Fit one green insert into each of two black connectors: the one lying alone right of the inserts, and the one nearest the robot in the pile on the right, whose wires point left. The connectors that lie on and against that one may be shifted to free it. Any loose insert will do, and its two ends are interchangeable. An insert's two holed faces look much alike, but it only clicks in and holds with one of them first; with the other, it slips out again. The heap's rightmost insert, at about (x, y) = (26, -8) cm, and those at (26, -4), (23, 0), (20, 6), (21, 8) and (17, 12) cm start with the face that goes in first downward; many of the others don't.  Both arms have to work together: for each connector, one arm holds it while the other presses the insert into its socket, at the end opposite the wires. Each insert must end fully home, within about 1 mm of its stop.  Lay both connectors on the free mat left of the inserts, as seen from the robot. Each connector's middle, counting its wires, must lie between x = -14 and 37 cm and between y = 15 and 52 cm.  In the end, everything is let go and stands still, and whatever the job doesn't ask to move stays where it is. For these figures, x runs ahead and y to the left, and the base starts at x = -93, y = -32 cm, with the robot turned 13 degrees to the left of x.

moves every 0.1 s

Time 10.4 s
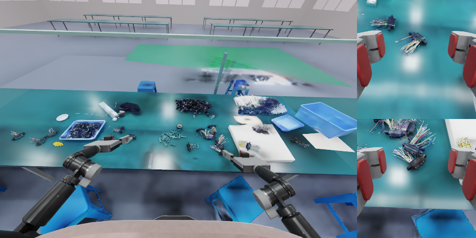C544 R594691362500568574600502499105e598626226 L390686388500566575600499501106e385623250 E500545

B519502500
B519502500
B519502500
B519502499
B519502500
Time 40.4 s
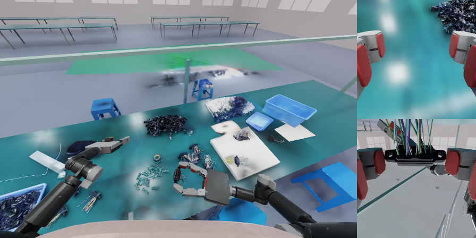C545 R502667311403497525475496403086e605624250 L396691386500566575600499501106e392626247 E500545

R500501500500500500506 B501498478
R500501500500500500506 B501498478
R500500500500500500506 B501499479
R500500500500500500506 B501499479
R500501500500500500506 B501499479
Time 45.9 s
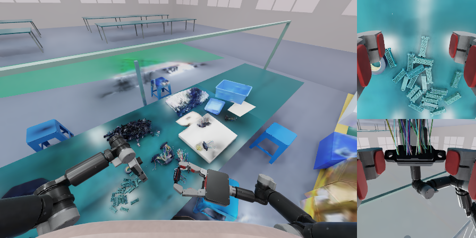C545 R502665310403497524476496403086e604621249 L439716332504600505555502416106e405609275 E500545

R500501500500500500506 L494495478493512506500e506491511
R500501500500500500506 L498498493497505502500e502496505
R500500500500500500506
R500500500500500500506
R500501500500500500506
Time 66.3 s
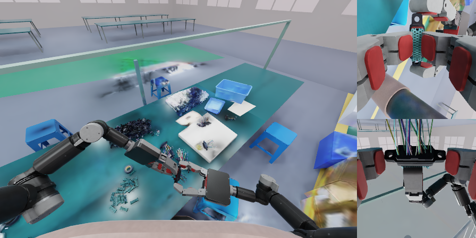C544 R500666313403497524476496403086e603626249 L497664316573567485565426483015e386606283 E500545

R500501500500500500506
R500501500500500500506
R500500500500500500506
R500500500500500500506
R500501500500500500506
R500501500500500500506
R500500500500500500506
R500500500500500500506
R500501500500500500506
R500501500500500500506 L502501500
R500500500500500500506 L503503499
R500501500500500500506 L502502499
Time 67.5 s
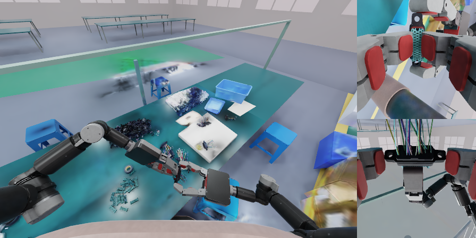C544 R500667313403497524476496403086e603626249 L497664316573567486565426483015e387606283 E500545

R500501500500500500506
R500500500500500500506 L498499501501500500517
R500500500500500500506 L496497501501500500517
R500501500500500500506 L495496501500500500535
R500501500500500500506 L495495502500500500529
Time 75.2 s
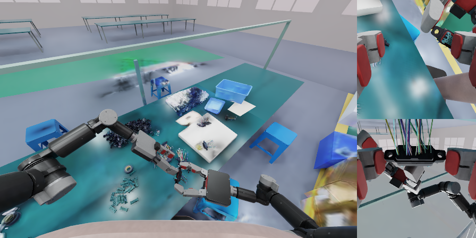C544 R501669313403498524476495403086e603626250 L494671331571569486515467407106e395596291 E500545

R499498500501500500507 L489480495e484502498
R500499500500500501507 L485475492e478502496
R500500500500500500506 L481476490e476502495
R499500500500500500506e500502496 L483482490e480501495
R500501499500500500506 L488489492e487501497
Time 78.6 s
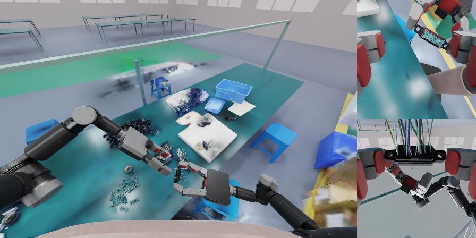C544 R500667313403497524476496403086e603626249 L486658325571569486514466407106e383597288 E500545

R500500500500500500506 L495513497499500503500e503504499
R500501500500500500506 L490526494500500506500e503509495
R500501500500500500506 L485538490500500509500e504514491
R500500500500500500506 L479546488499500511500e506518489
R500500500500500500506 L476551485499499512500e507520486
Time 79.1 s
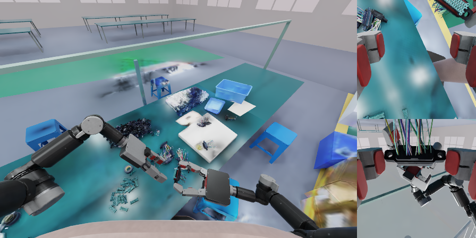C544 R500667313403497524476496403086e603626249 L479673322562577486519468407106e385602286 E500545

R500501500500500500506 L473554483500499513500e506523482
R500501500500500500506 L469555481500499514500e507524480
R500500500500500500506 L466554482501498515500e508524478
R500500500500500500506 L466550480501498515500e509523476
R500501500500500500506 L465546481501498515500e510522474
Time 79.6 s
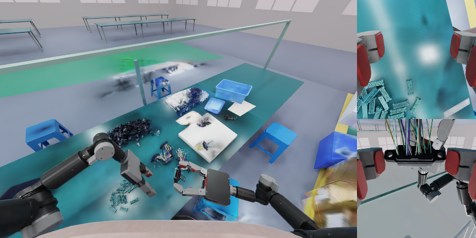C544 R500667313403497524476496403086e603626249 L459705312536593489531477408106e389615273 E500545

R500501500500500500506 L466541480502497514500e510521473
R500500500500500500506 L467536481503496514500e509520470
R500500500500500500506 L468529481502496513500e510517472
R500501500500500500506 L471524482502496511500e509515472
R500501500500500500506 L474518485503496510500e508512474
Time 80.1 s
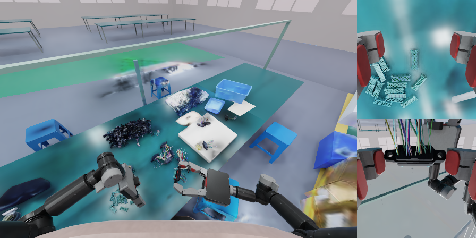C544 R500667313403497524476496403086e603626249 L441721303512599496542491410106e394624259 E500545

R500500500500500500506 L476513486503496509500e507510476
R500500500500500500506 L480510488502496508500e506508480
R500501500500500500506 L484507490502497506500e506506484
R500501500500500500506 L489504493501498504500e503504487
R500501500500500500506 L494503495e502502493
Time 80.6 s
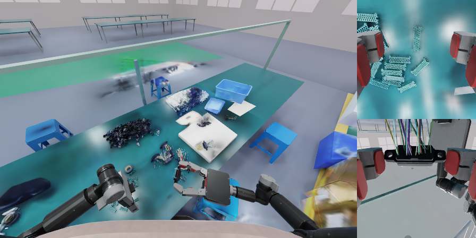C544 R500667313403497524476496403086e603626249 L432725298500600500548500412106e397628250 E500545

R500500500500500500506 L498501499e501501497
R500500500500500500506
R500501500500500500506
R500501500500500500506
R500500500500500500506
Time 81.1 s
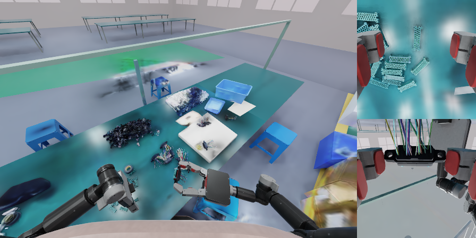C544 R500667313403497524476496403086e603626249 L432725298500600500548500412106e397628249 E500545

R500500500500500500506
R500501500500500500506
R500501500500500500506
R500500500500500500506
R500500500500500500506
R500501500500500500506
R500501500500500500506 L500505500501501500487
R500500500500500500506 L500510499501502500487
R500500500500500500506 L499511499500502501489
R500501500500500500506 L499511499500502500487
R500501500500500500506 L499511499500502500488
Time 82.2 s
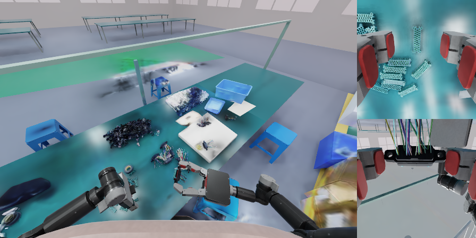C544 R500667313403497524476496403086e603626249 L432729298500600501545501411073e397628248 E500545

R499500500500500500506 L498511500499501500490
R500500500500500500506 L499511500500501500489
R500501500500500500506 L499510500500501500489
R500501500500500500506 L500510500500501500488
R500500500500500500506 L500511500500500500487
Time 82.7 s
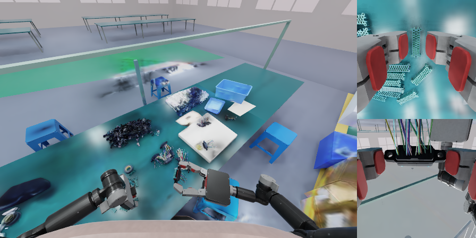C544 R500667313403497524476496403086e603626249 L432735298500600500543500410039e396628249 E500545

R500500500500500500506 L500509500
R500501500500500500506 L500506500500500500494
R500501500500500500506 L499505500500500500493
R500500500500500500506 L500505500
R500500500500500500506 L500504500
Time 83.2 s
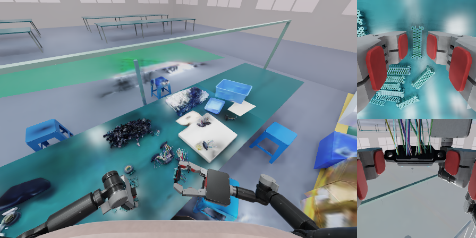C544 R500667313403497524476496403086e603626249 L431738298500600500543500410035e396628249 E500545

R500501500500500500506 L500504500500500500494
R500501500500500500506 L500503500500500500494
R500500500500500500506 L500503500
R500500500500500500506 L500502500500500500491
R500501500500500500506 L500500500500500500486
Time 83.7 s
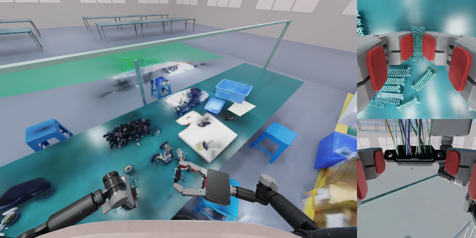C544 R500667313403497524476496403086e603626249 L431739298500600500543500410016e397628249 E500545

R500501500500500500506
R500500500500500500506
R500500500500500500506
R500501500500500500506 L500498501
R500500500500500500506 L500496500
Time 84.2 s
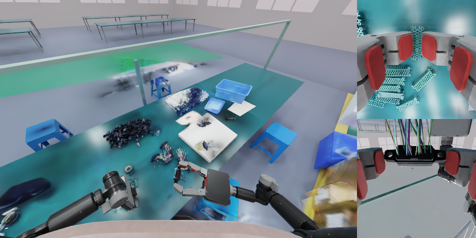C544 R500667313403497524476496403086e603626249 L431739298500600500543500410014e396628249 E500545

R500500500500500500506 L500492500
R500501500500500500506 L500490500
R500501500500500500506 L500488500
R500500500500500500506 L500487500
R500500500500500500506 L500487500
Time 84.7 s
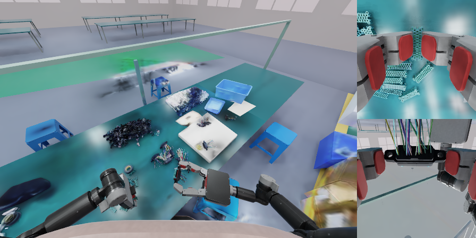C544 R500667313403497524476496403086e603626249 L431733298500600500544500410014e396628249 E500545

R500501500500500500506 L500491500
R500501500500500500506 L501490500
R500500500500500500506 L500488500
R500500500500500500506 L500487501
R500501500500500500506 L501488500
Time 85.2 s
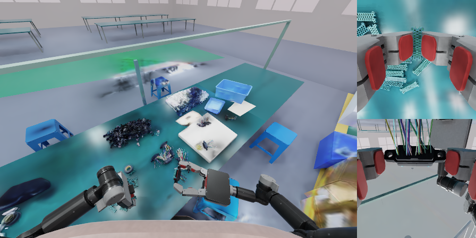C544 R500667313403497524476496403086e603626249 L431726298500600500544500410014e396628249 E500545

R500501500500500500506 L501493500
R499500500500500500506
R500500500500500500506
R500500500500500500506
R500501500500500500506 B500502506
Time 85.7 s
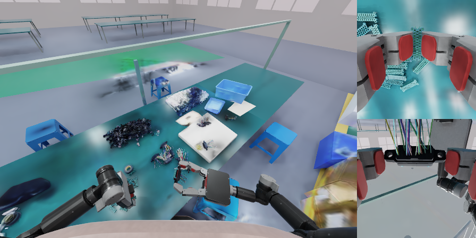C544 R500667313403497524476496403086e603626249 L431725298500600500543500410014e396628249 E500545

R500501500500500500506 B499504512
R500500500500500500506 B499506517
R500500500500500500506 B499508519
R500501500500500500506 B499509521
R500501500500500500506 B499509521
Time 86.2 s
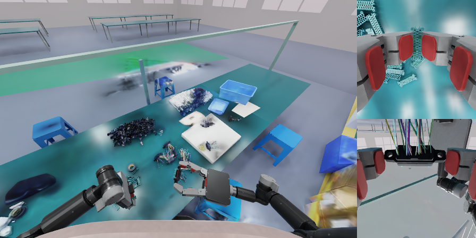C545 R499663313404497526474496404086e600623246 L430722299500600500541500409014e394625251 E500545

R500500500500500500506 B499509521
R500500500500500500506 B499509521
R500501500500500500506 B499509521
R500501500500500500506 B499510521
R500500501500500500506 B499509521
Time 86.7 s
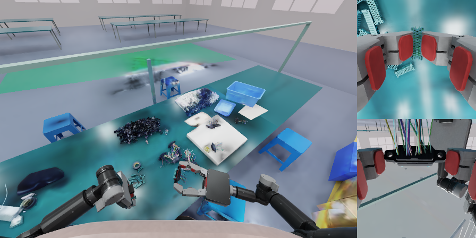C544 R503664313403497524476496403086e606623248 L434722297500600500543500410014e399625248 E500545

R500501500500500500506 B498510521
R500500500500500500506 B498509521
R500500500500500500506 B498510521
R500501500500500500506 B499509521
R499501500500500500506 B499510522
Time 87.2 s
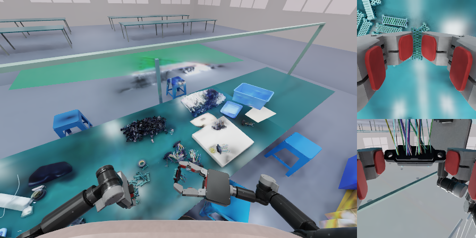C545 R503666310403497524476496403086e606625246 L434724294500600500544500410014e400627246 E500545

R500500500500500500506 B499509521
R500500500500500500506 B499509521
R500501500500500500506 B499509521
R500501500500500500506 B499509521
R500500500500500500506 B499510521
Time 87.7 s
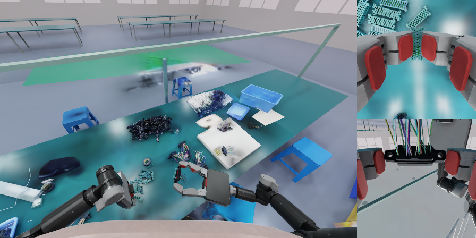C545 R504664313403497524476496403086e606623248 L435723297500600500543500410014e400625249 E500545

R500500500500500500506 B499510521
R500501500500500500506 B499510521
R500501500500500500506 B499509521
R499500500500500500506 B499509521
R500500500500500500506 B499509522
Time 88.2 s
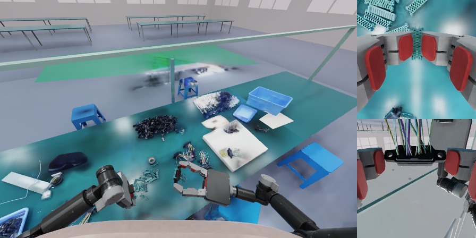C545 R502664313403497523477496403086e606623250 L434722297500600500544500410014e399625248 E500545

R500501500500500500506 B499509521
R500501500500500500506 B499509522
R500500500500500500506 B499509521
R500500500500500500506 B499509521
R500501500500500500506 B499509521
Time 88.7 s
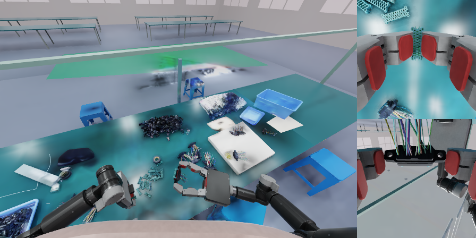C544 R504663314403497523477496403086e607623250 L435722298500600500544500410014e400625249 E500545

R500501500500500500506 B499509521
R500500500500500500506 B499509521
R500500500500500500506 B499509521
R499501500500499500506 B499510521
R499501500500500500506 B499510521
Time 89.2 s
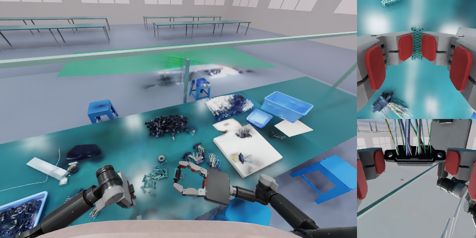C544 R502666313403497523477496403086e606625249 L433724296500600500544500410014e399627248 E500545

R500500501500500500506 B499510521
R500501500500500500506 B499509521
R500500500500500500506 B499509522
R500500500500500500506 B499509522
R500501500500500500506 B499509521
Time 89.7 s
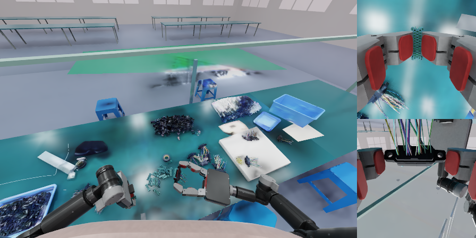C545 R501664313403497524476496403086e604624248 L432723297500600500543500410014e397626248 E500545

R500501500500500500506 B499509521
R500500500500500500506 B499509521
R500500500500500500506 B499509521
R500501499500500500506 B499509521
R500501500500500500506 B499509521
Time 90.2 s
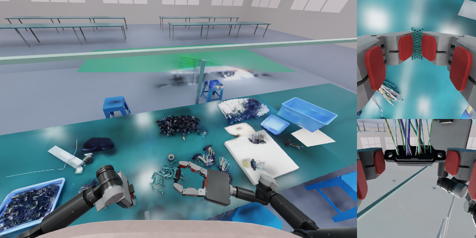C544 R502664313403497524476496403086e605623249 L433722297500600500543500410014e398625248 E500545

R500500500500500500506 B499509521
R500500500500500500506 B499509521
R500501500500500500506 B499509521
R500501500500500500506 B499509521
R500500500500500500506 B500510522
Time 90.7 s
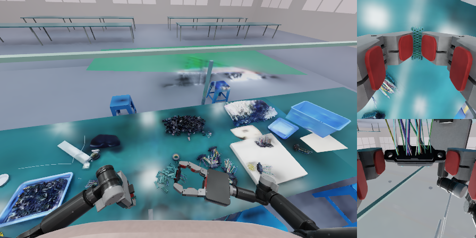C544 R501660315403497523477496403086e605619252 L433718299500600500544500410014e398621250 E500545

R500500500500500500506 B500510522
R500501500500500500506 B500510521
R500501500500500500506 B499509521
R500500500500500500506 B499509521
R500500500500500500506 B499509521
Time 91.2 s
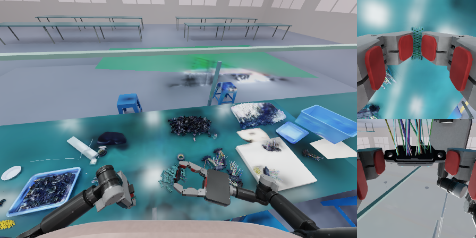C545 R501663311403497524476496403086e604623247 L432722296500600500544500410014e398625247 E500545

R500501500500500500506 B499509521
R500501500500500500506 B499509521
R500500500500500500506 B499509521
R500500500500500500506 B499509521
R500500500500500500506 B499509521
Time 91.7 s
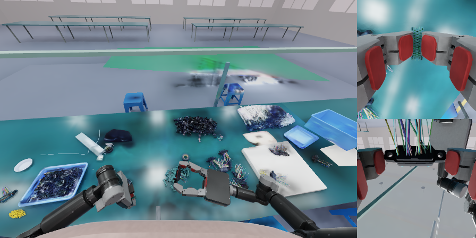C544 R499668315403497525476496403086e602627250 L430727300500600500543500410014e396629251 E500545

R500501500500500500506 B499509521
R500501500500500500506 B499509522
R500500500500500500506 B499509521
R500500500500500500506 B499509521
R500501500500500500506 B499509521
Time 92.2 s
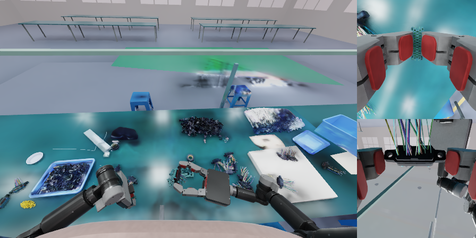C545 R503668309403497524476496403086e606628244 L434727294500600500543500410014e400630245 E500545

R500501500500500500506 B499509521
R500500500500500500506 B499509521
R500500500500500500506 B499509522
R500501500500500500506 B499509521
R500501500500500500506 B499509521
